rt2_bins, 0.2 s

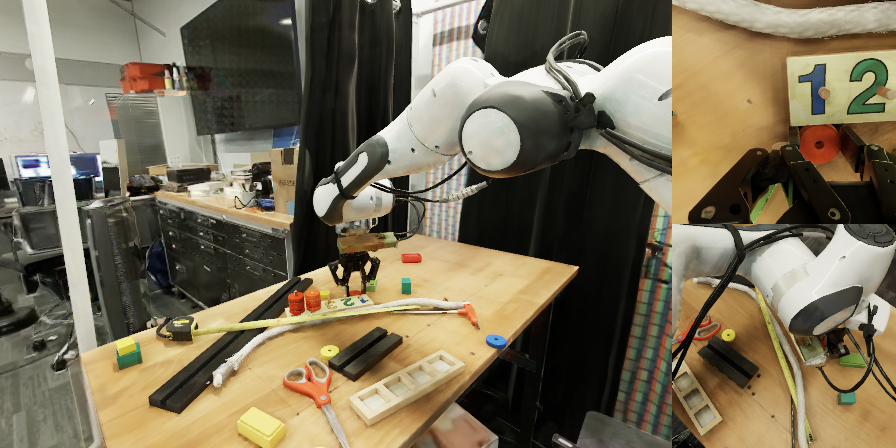R 708 -115 14, -2 0 -100, 50 87 -1, 36. Camera 130 478 406, 71 -66 -24, -69 -73 -4

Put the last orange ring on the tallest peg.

0 128 128 130 128 128 127 205
